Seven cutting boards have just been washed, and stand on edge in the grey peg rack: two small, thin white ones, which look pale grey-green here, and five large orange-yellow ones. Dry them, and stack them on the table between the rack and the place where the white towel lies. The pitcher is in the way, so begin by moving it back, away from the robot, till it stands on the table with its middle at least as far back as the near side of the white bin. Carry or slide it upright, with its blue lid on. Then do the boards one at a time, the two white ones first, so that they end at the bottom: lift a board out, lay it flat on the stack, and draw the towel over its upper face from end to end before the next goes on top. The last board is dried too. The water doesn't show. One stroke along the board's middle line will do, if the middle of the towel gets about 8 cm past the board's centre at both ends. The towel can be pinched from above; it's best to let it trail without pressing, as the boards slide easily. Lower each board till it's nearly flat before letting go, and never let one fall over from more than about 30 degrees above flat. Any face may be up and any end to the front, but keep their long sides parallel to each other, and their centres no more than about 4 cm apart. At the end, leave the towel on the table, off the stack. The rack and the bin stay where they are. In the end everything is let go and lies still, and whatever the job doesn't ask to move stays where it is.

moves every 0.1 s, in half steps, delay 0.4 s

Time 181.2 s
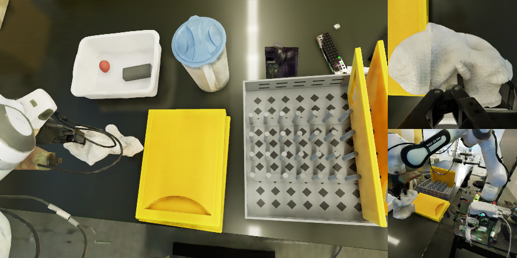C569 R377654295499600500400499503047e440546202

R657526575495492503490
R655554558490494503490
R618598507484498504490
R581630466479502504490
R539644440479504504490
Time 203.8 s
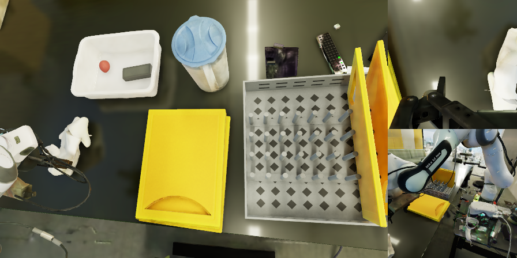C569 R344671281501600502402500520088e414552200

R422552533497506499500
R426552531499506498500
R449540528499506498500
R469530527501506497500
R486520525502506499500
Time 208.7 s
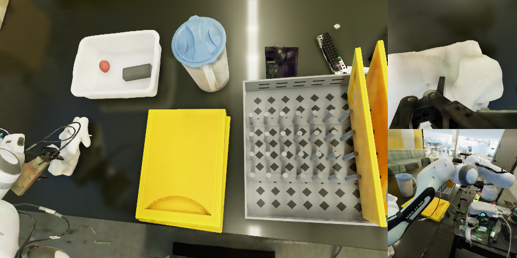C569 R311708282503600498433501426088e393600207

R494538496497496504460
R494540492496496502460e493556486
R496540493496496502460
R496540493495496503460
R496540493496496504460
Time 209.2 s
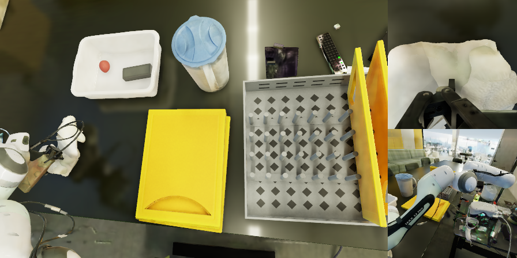C569 R309712286501600501433501426061e392609206

R496540493496496504460e498544492
R498538492496496504490
R498538492496496504490
R498538492496496504490
R498538492496496504490
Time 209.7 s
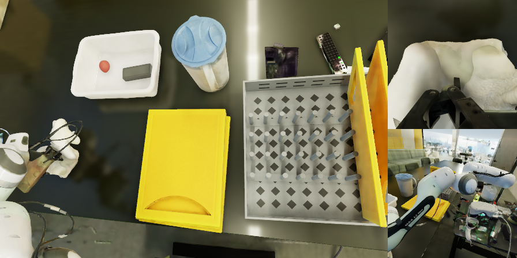C569 R309712286502600501434502425055e391611205

R498538492496496504490
R498538492496498504490
R498538492496498504490
R498538492496498504490
R498538492496498504490
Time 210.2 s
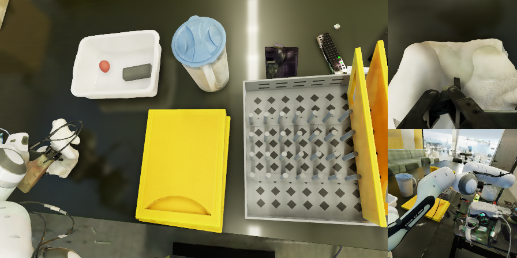C569 R309712286502600501434502425055e391611205

R498538492496498504490
R498538492496498504490
R496538493496498504490
R496538493496496504490
R496538493496496504490
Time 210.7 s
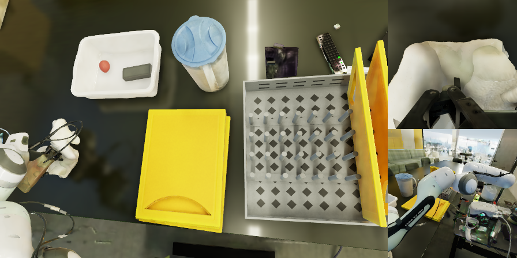C569 R309712286502600501434502425055e391611205

R498538492496496504490
R498538492496498504490
R498538492496498504490
R498538492496498504490
R498538492496498504490
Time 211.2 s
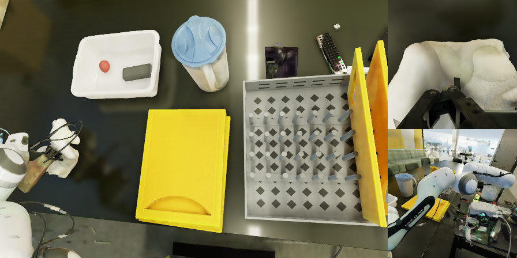C569 R309712286502600501434502425054e391610205

R498538492496498504490
R498538492496498504490
R498538492496498504490
R498538492496498504490
R498538492496498504490
R498538492496498504490
R498538492496498504490
R497538490496498504490
R497538490496498504490
R497538490496498504490
R497538490496498504490
R497538490496498504490
R497538490496498504490
R497538490496498504490
R497538490496498504490
R497538490496498504490
R497538490496498504490
R497538490496498504490
R497538490496498504490
R497538490496498504490
R497538490496498504490
R497538490496498504490
R497538490496498504490
R497538490496498504490
R497538490496498504490
R497538490496498504490
R497538490496498504490
R497538490494498505490
R497538490494498505490
R497538490494498505490
R497538490496498504490
R497538490496498504490
R497538490496498504490
R500508491496498504490
R502480490496498504490
R506428490496498504490
R513380491496498504490
R523340493496504504490
R533316490494508505490
R558318486493524504490
R582328481492540502490
R605356478491554500490
R618380476491564500490
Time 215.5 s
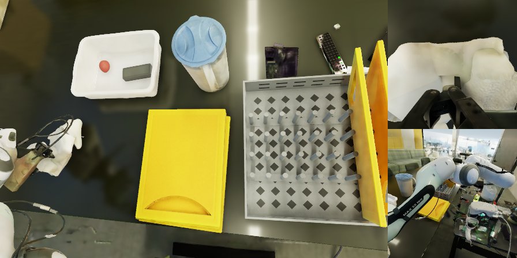C569 R309697287501600503434503425054e394596207

R621408477492570502490
R622424480494574501490
R616432486496574502490
R609436489497574504490
R599436492500572504490
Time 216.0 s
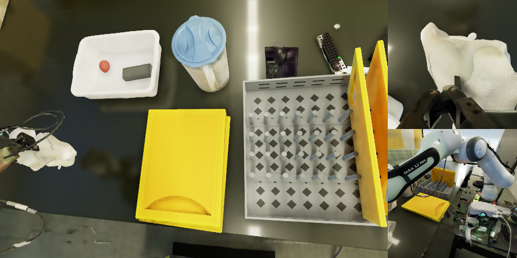C569 R323667289500600502416501446054e404569206

R594436495501570506490
R576446495501560506490
R560456494501550506490
R530472494501532506490
R508488494501518506490
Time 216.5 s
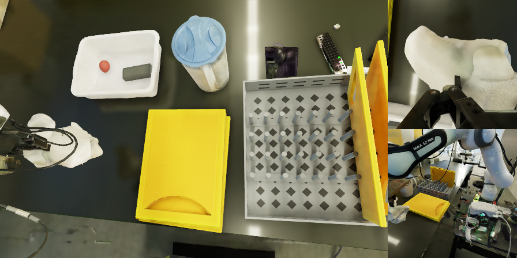C569 R345654289502600500401502489053e415552200

R494496496501508506490
R486502498501504506490
R486500503501502506490
R484500504502500508490
R486498503501500506490
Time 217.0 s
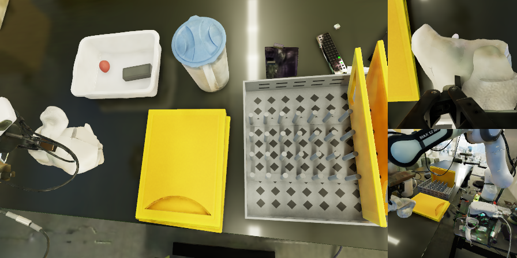C569 R356647289503600500401503514053e420544195

R492498502
R496498500
hold
hold
hold
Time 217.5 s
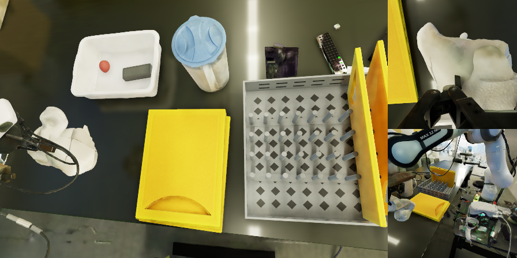C569 R354648289500600500401500516053e420544195

hold
hold
hold
hold
hold
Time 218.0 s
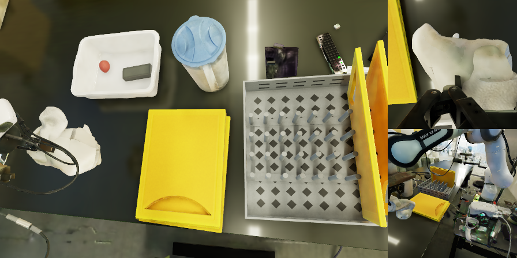C569 R354647289500600500401500516053e420544195

hold
hold
hold
hold
hold
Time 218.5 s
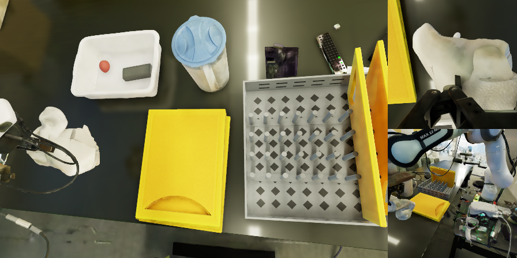C569 R354647289500600500401500515052e420544195

hold
hold
hold
hold
hold
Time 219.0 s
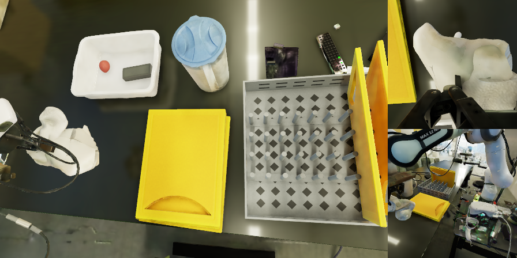C569 R354647289500600500401499515052e420544195

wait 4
R526502511500488500490
R551506521500474500490
R591510539500456500490
R622512550500442500490
R642514558500432500490
R648514562501426502490
R647514560503422501490
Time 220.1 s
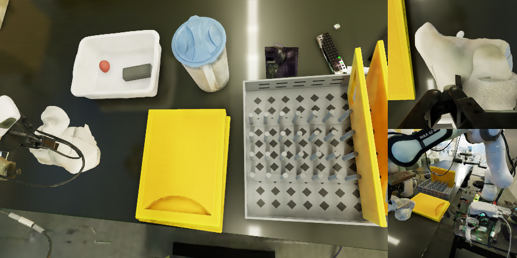C569 R358648290500600500400500508052e422544196

R643514560503420501490
R639516562504420500490
R638518564504420498490
R638522569504420498490
R637526576504420498490
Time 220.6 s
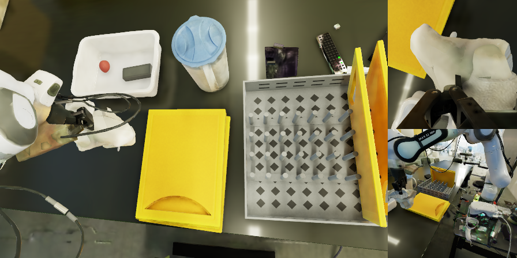C569 R385650301499600498406498465051e432544199

R638530578504420498490
R640536577504420498490
R628556554502430499490
R612574531502440499490
R580594500502458499490
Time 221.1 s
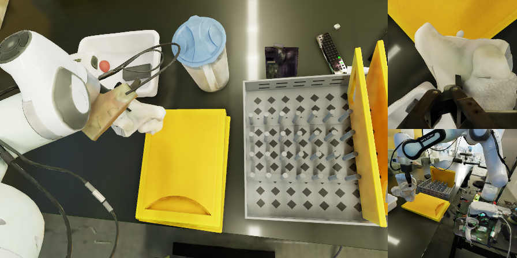C569 R414652310499600498435498424051e442545202

R554606475504472498490
R529612452504484498490
R518612437504490498490
R509602435503494496490
R508592436504494496490
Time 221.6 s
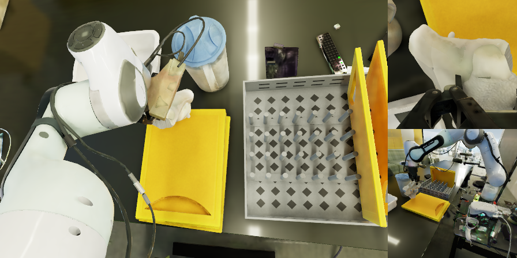C569 R437662315499600497467497406051e452550206

R506586436504496496490
R506584436504498496490
R505578439
R502574443
R502552465504502496490
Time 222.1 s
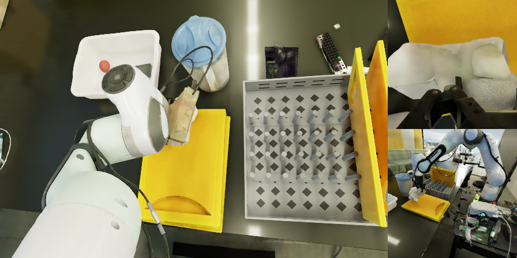C569 R440681304498600497472497404051e455551206

R502532486504504496490
R503514501504504496490
R504508507504504496490
R505508509504502496490
R505508509504502496490
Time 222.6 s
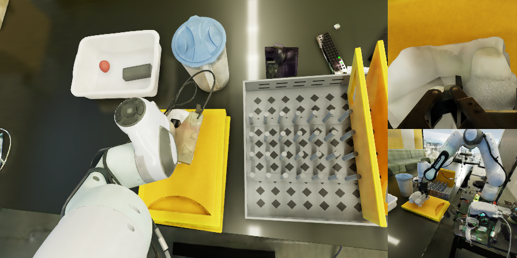C569 R440693292498600497474497404051e456551206

R504508507
R500508504
R499506503
R498504501
hold
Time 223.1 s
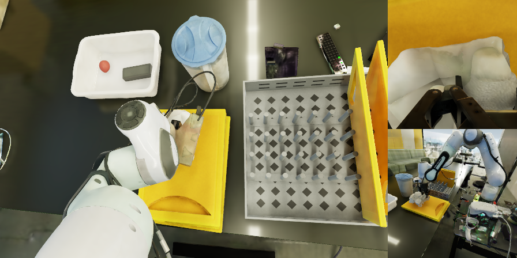C569 R440694293499600499473498404051e456551206

hold
hold
hold
hold
hold
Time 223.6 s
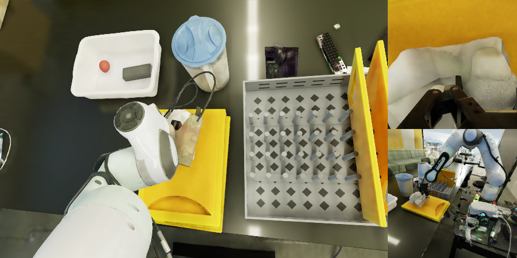C569 R440695293500600499472499404051e455552206

hold
hold
hold
R503492474
R505484448
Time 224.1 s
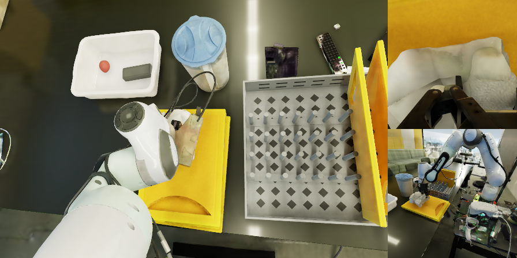C569 R440695293500600499472499404051e455552206

R505480412
R506474385
R505472360
R504474348
R502476340
R503478337
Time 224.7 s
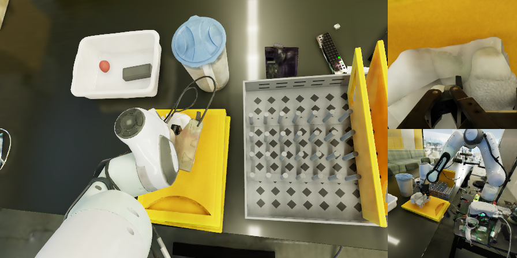C569 R440695288499600499473499404051e455550205

R501480338
R502482340
R500482341
R501484343
R502484358
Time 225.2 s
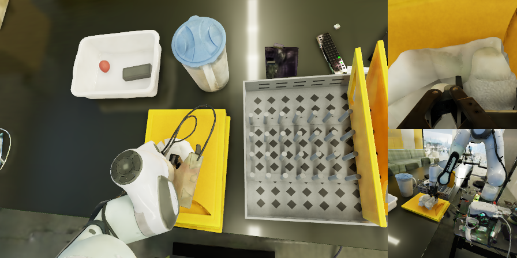C569 R439695264499600499473499404051e454540195

R505484372
R506482414
R505482448
R505482475
R505486488
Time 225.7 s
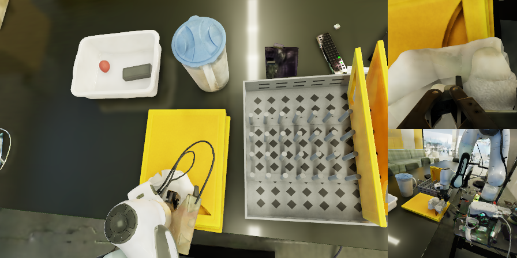C569 R437696239498600498473498404051e452533186

R505488493
R505490493
R505490493
R504492494
R503494496
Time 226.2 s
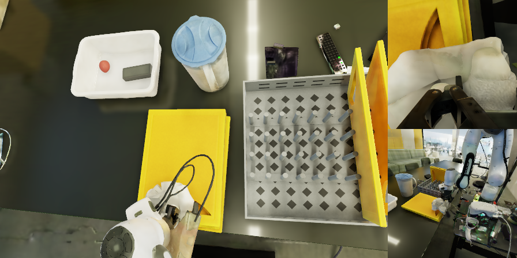C569 R437695231499600499473499404051e450531182

hold
hold
hold
hold
hold
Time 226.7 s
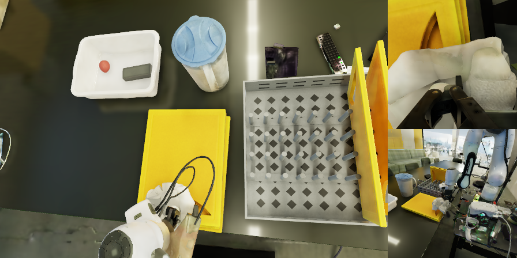C569 R438693230500600499473499404051e449530180

hold
hold
hold
hold
hold
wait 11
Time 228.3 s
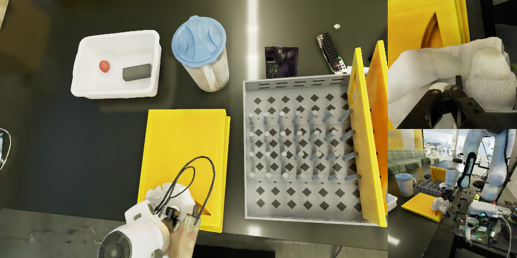C569 R438693230500600500473500404050e449529179

hold
hold
hold
R490472507
R479444515
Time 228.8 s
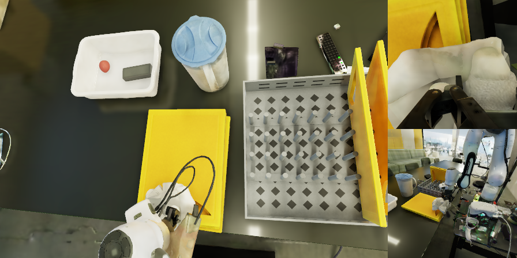C569 R438693230500600499473499404050e449529179

R464396530499496498490
R460356540500492496490
R447336554502488495490
R435332562503488492490
R413356576504490494490
R393386586501492497490
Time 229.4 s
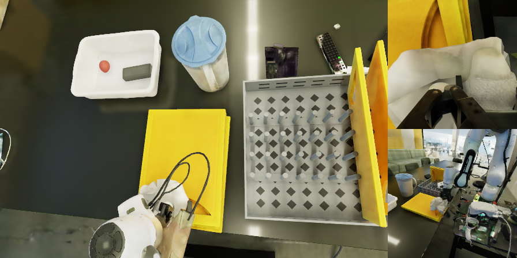C569 R432688234497600498471497404050e447528175

R374430596
R365464605
R358496614
R352518620493502504490
R349530626493502504490
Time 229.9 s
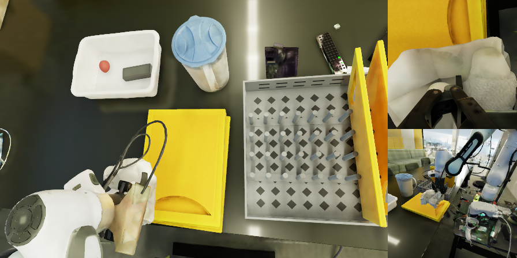C569 R416661248500600501477501403050e437523159

R346534630493502504490
R348532633492504502490
R349530635494504501490
R349528635495504498490
R350526637
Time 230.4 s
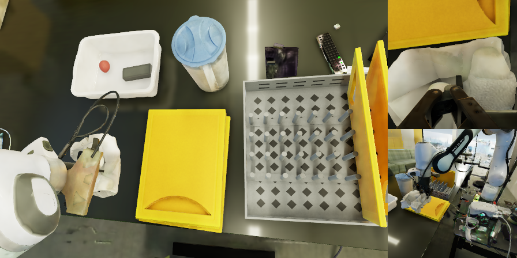C569 R390657268501600502479502402050e439529178

R351524634
R354522632
R377520616
R398514603
R433502581
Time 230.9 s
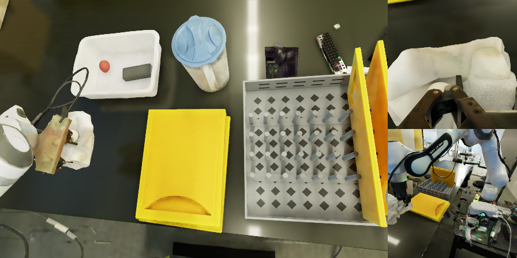C569 R363661289499600500478500403050e432548202

R465496554
R483492533
R492488520
R496486513
R493486508
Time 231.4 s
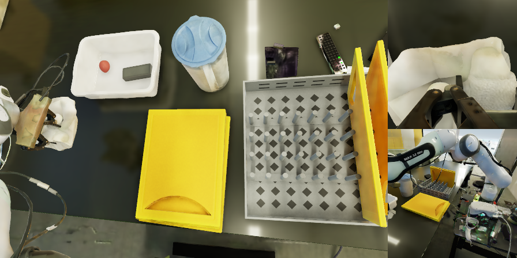C569 R344665304500600498476498403050e418570214

R493490504
R495494503
hold
R503502501
R505504502
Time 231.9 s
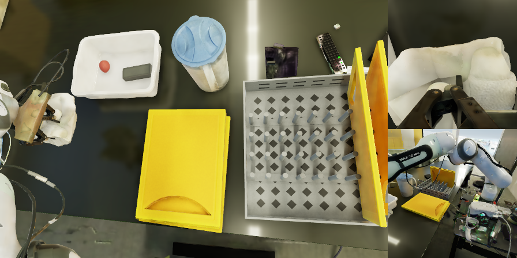C569 R343665307500600499475499403050e415575215

R504502500
hold
hold
hold
R496528497
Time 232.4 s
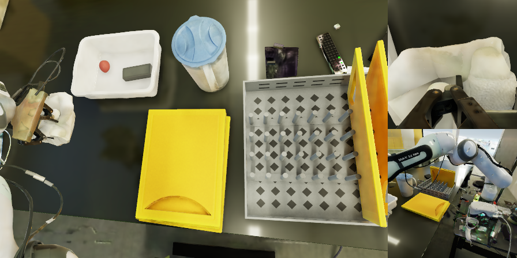C569 R343664308501600499477499403050e414576215

R491558496
R487596493
R480622497
R476638497
R474640497
R472634498
R470628502504504504490
R469608496506504504490
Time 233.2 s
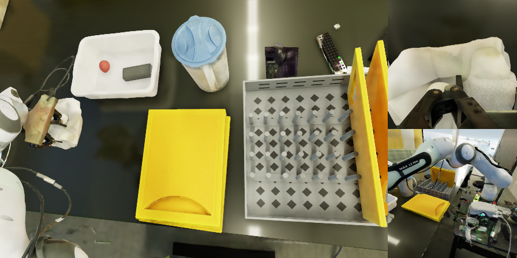C569 R342677306502600497478498403050e413581216

R470592490506506504490
R470566477505506502490
R473548464505506502490
R474528448505506502490
R479518432505506502490
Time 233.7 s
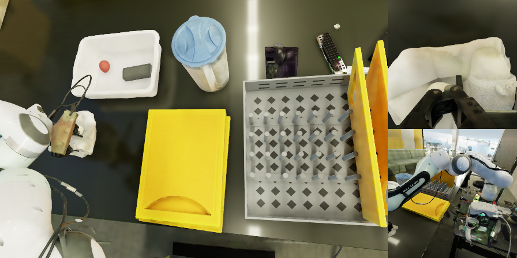C569 R340701303501600496480497402050e410593217

R486506415503506501490
R492494405
R498486395
R505486390
R507484391e506398477
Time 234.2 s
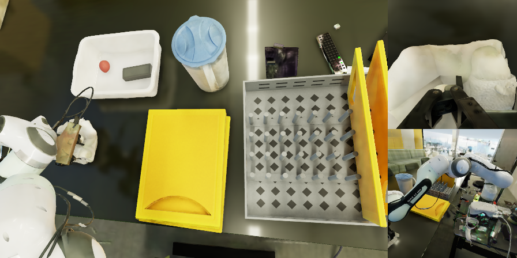C569 R334710297500600498479498402050e408595217

R510482392e505402475
R511478393501506497490
R511476393501506497490
R513474397502508499490
R513476402502508499490
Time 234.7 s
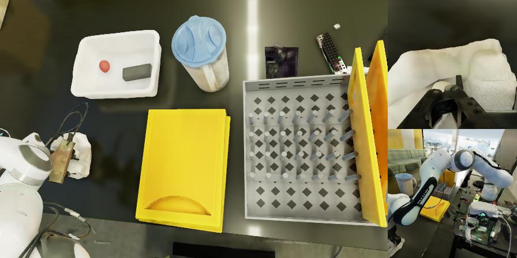C569 R330710282499600498480498402050e409585215

R517480428502508499490
R520482452504506498490
R520486474504506500490
R519488484504508500490
R516490487503508501490
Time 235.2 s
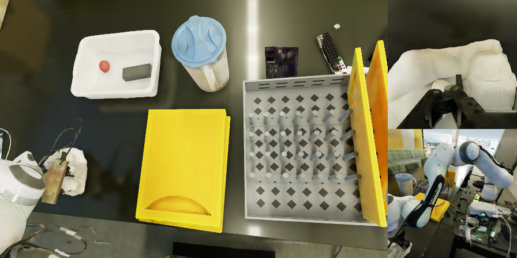C569 R328708266500600497480498402050e408576212

R513492487503508501490
R512492485
R510496484
R507498487
R503502492
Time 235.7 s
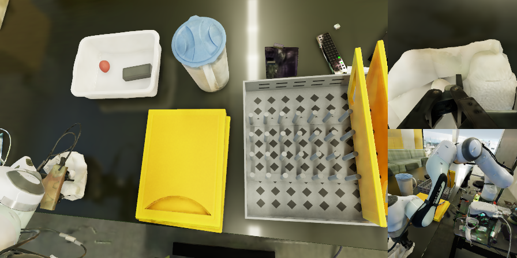C569 R329707263500600498479498402050e408572210

hold
R498504501
R496504502
R495502503
R495502503
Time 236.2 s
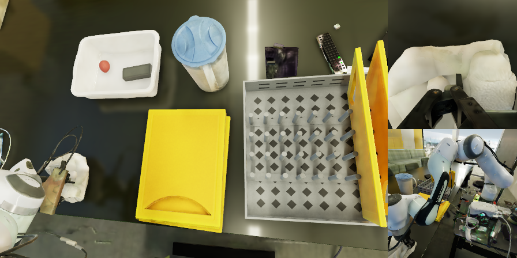C569 R331706261500600499477499403050e409569209

R495502503
R495502503
R496502504
R496502504
R497502504
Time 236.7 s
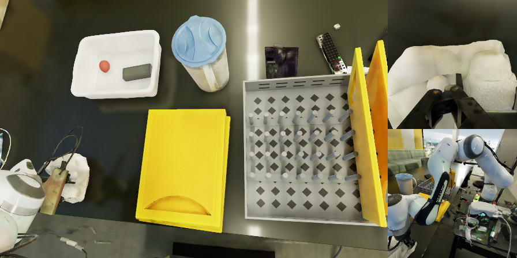C569 R331706261500600499477499403050e409569209

R496504502
R498504501
R498504501
R497504499
R499504498
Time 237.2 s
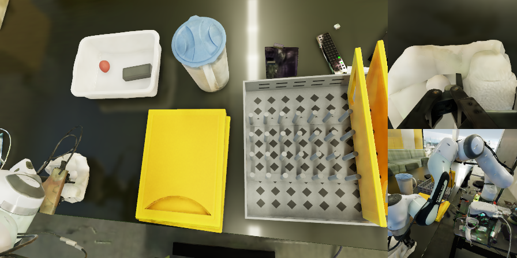C569 R331706261500600499477499403050e409569209

hold
hold
hold
hold
hold
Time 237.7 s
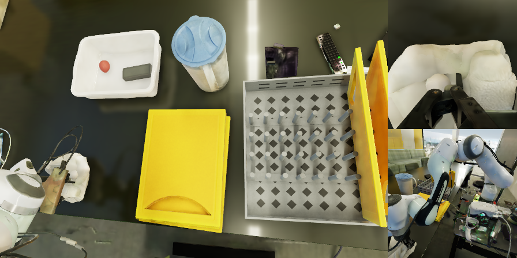C569 R331706261500600499476499403050e409569209

hold
R500506500
R500512500
R500516500
R501520502
R501516502
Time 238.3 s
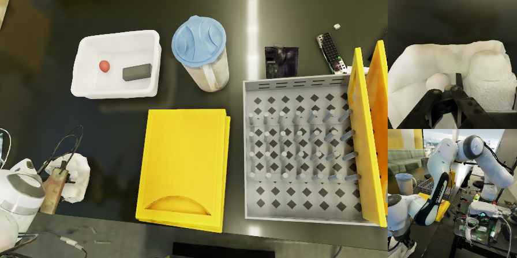C569 R331706261500600499476499403050e409570210

R500512504
R500508504
R500504504
R499504503
R499504503
